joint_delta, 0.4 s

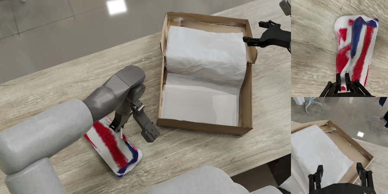R joints 3 45 33 -103 -1 59 72, 462 -429 219, 74 32 -59, 39 -92 -2, 72. L joints -112 7 130 -88 -31 4 -74, 354 74 65, -17 24 -96, -47 83 29, 10. Camera 125 65 1032, 30 -11 -95, -35 -94 0

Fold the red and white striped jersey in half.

L495495486508495500505512
